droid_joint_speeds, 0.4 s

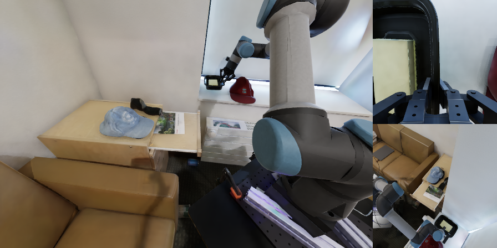R joints -222 -37 63 -116 -73 -2, 723 -379 132, 19 22 -96, -62 -73 -29, 9. Camera 73 411 500, 62 -45 -64, -55 -83 5

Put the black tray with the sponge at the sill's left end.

[0.00, 0.03, -0.04, 0.01, 0.00, 0.00, 1.00]
